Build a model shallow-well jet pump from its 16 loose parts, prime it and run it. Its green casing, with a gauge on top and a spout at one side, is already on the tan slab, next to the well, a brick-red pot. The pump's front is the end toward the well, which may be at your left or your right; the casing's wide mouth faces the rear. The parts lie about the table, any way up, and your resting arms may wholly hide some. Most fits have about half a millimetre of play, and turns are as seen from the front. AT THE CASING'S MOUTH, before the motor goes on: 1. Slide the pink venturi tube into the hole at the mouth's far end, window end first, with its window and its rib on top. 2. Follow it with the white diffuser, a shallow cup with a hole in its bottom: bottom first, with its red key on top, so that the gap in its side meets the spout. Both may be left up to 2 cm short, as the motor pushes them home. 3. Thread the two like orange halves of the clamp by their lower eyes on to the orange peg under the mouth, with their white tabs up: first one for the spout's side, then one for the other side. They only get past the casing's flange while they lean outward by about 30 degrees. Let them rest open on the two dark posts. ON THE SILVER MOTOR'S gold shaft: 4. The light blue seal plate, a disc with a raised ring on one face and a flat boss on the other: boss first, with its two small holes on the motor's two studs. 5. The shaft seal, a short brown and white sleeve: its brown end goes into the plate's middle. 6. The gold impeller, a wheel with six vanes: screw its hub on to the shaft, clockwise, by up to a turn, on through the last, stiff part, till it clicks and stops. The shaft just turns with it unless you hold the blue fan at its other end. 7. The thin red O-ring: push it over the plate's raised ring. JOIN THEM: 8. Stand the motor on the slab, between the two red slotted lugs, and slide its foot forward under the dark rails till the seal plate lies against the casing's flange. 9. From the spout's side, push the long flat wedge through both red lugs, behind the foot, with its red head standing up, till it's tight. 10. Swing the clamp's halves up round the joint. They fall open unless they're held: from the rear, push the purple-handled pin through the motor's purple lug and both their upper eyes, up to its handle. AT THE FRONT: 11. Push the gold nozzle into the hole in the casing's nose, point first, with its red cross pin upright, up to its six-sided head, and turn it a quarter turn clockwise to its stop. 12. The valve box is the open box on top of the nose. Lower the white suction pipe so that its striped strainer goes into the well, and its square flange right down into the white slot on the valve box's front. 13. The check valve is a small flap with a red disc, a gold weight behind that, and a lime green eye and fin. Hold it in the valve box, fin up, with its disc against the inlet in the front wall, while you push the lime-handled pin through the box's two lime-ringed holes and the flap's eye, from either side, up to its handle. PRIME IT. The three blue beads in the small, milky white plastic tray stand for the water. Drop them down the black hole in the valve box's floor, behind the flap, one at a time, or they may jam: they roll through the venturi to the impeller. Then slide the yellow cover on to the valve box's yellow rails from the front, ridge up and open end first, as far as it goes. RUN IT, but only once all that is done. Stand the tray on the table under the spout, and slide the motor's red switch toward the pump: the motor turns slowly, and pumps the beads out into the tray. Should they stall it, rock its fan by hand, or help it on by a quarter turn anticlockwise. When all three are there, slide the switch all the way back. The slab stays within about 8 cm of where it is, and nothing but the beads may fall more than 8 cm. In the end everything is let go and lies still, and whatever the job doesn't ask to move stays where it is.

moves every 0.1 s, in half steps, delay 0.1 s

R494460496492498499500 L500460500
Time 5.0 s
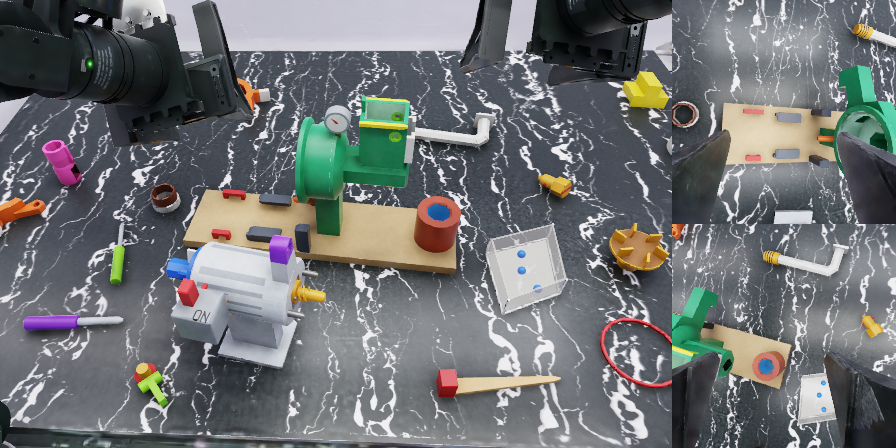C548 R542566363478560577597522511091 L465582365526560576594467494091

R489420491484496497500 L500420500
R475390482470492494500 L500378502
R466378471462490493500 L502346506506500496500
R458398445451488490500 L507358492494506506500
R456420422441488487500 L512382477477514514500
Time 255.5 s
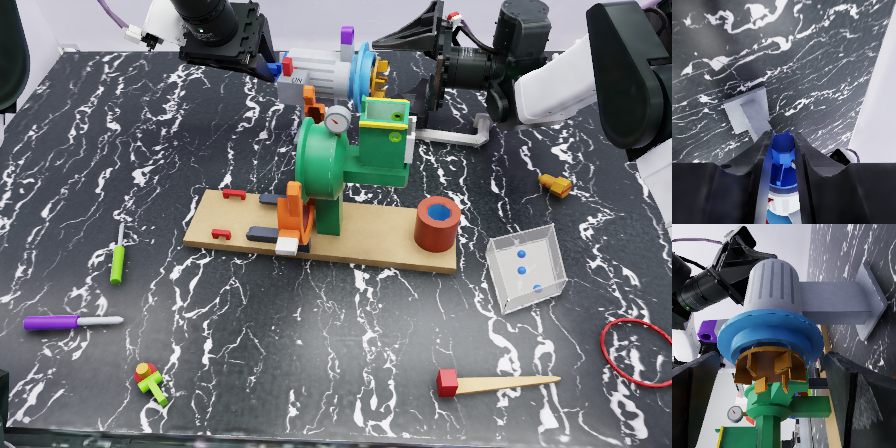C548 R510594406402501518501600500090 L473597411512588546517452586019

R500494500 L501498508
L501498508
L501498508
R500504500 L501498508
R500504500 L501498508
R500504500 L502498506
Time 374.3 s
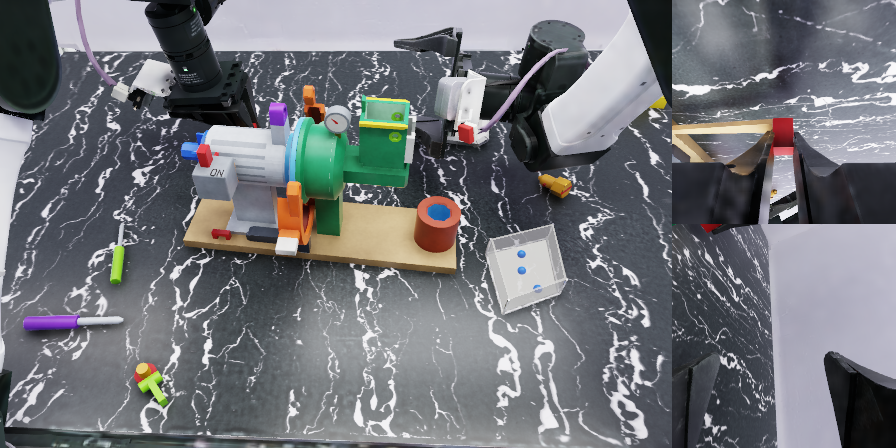C548 R516594401402498520509406534090 L466614396513599507511492599016

L500502494
L500502494
L500502494
L499502484
L498504472
L497504462498500502490
L496506454
L498510454494500502490
L496516444486502503490
L498516444482504503490
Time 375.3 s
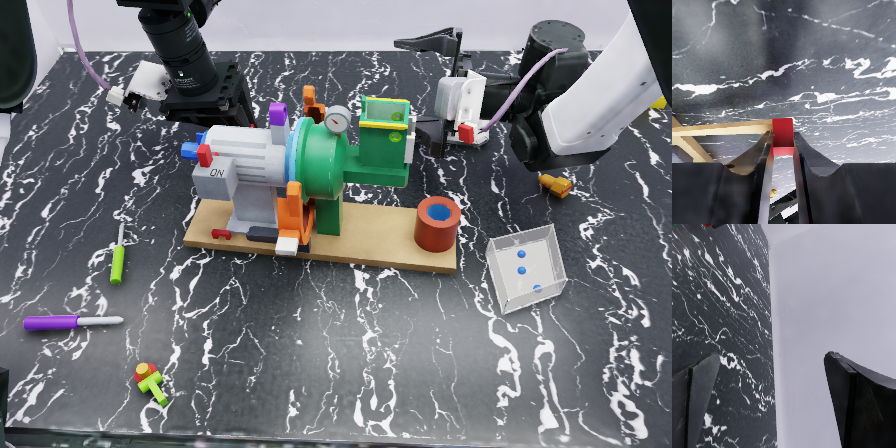C548 R516594401402498520509406534090 L466613395513598514509485598016

L497520436474504504490
L498524430467504505490
L496526425463504505490
L496526423463504505490
L494530419458506505490
L493532413449506506490
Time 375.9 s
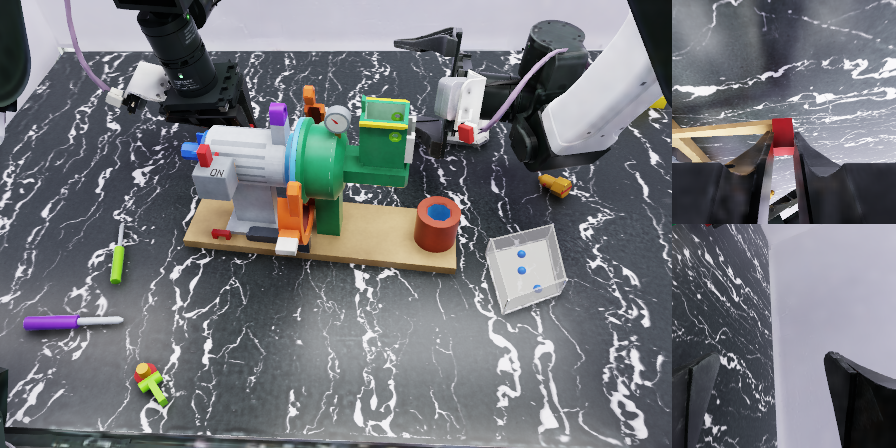C548 R516594401402498520509406534090 L466613395513598514508485598016

L491536409443506508490
L491534409445506508490
L491532409449506506490
L491532409454506504490
L491532409454506504490
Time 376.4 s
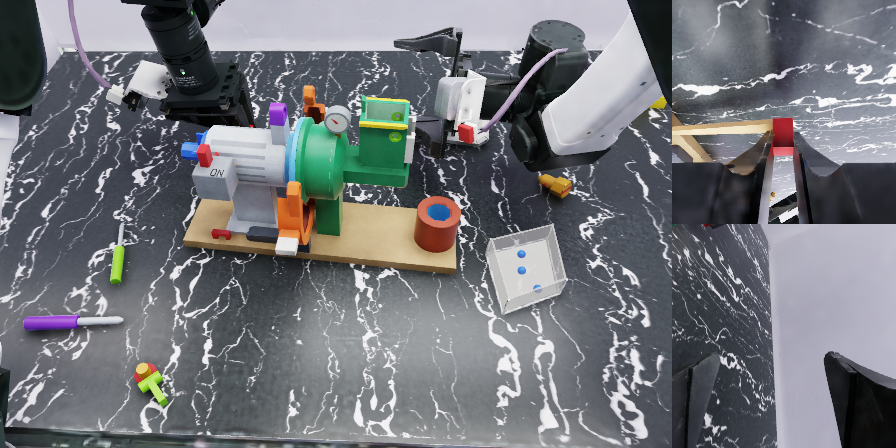C548 R516594401402498520509406534090 L465614395511599509508490599016

L491532409454506504490
L491532409456506505490
L491532409456506505490
L491532409456506505490
L491532409456506505490
L491532409456506505490
L491532409456506505490
L491532409456506505490
L491532409456506505490
L491532409456506505490
L500500500500500500490
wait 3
L502500502
L501496512
L501494516500500500490
L501494516
L501494516
L501494516
L501494516
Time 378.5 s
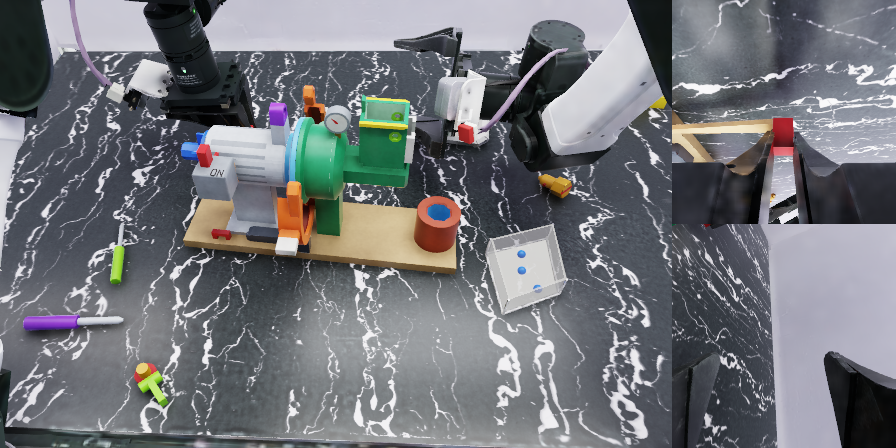C548 R516594401402498520509406534090 L465614395510599508509491599016

L501494516
L501494516
L501492516
L501492516506500496490
L501492514506500496490
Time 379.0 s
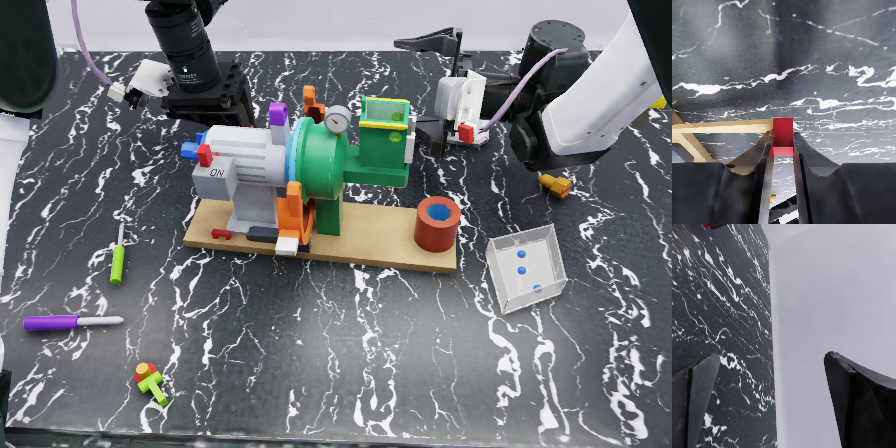C548 R516594401402498520509406534090 L465614395510599507509493599016

L499494514506498498490
L501494512506498498490
L501494512
L501494510
L501496510
L501496508
L502498504
hold
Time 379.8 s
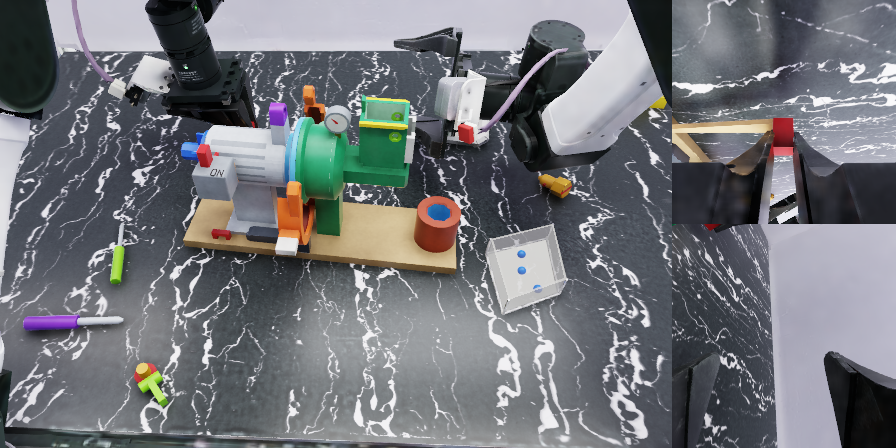C548 R516594401402498520509406534090 L466613396510599509509490599016

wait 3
L498500496
L498500496
L498500496
L498500496
L498500496
L498506496494502500490
L500510496490504499490
L503512492488504499490
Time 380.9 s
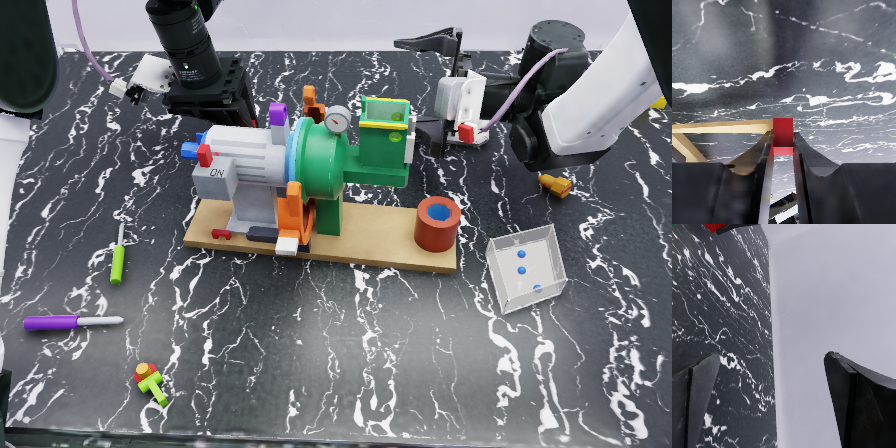C548 R516594401402498520509406534090 L466613397510599509509490599016

L503514490488504499490
L501516484486504499490
L502518478484504499490
L502518470484504499490
L503518462484504499490
L502518454484504499490
L500518448484504499490
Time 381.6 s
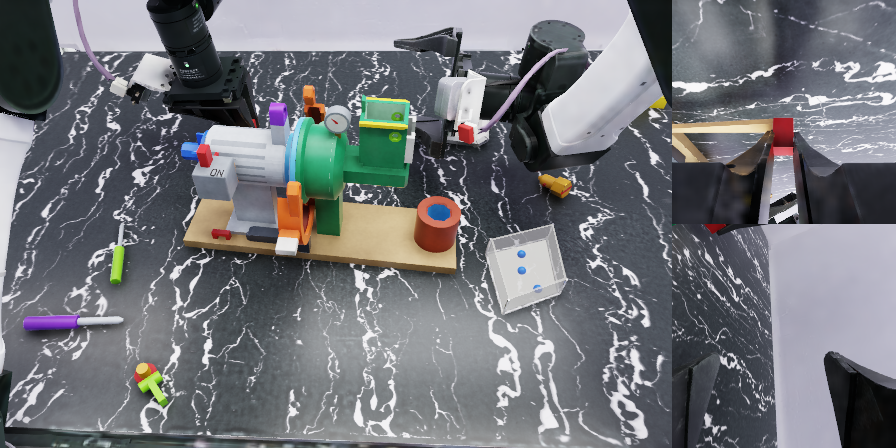C548 R516594401402498520509406534090 L466614396511599507509492599016

L499510458488504499490
L498512454486504501490
L501508460488506501490
L499510456488506501490
L500510452486506503490
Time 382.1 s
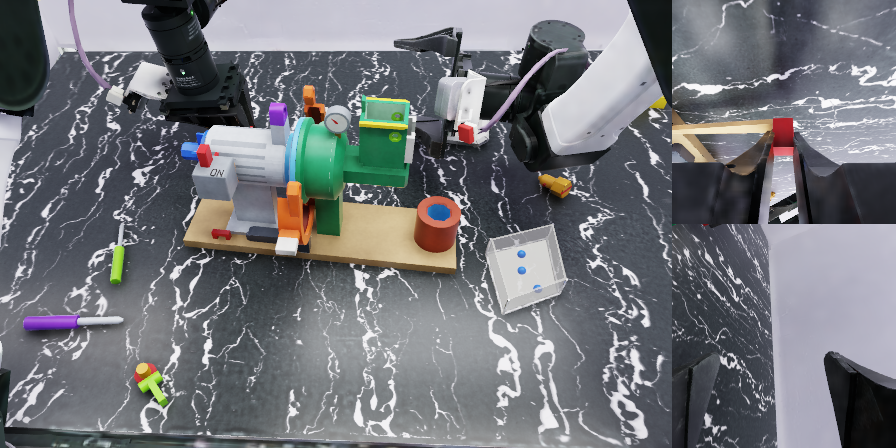C548 R516594401402498520509406534090 L465614394512599508508491599016

L498512446484506503490
L499512442482506503490
L499512442482506503490
L499512442480506504490
L499512442478506504490
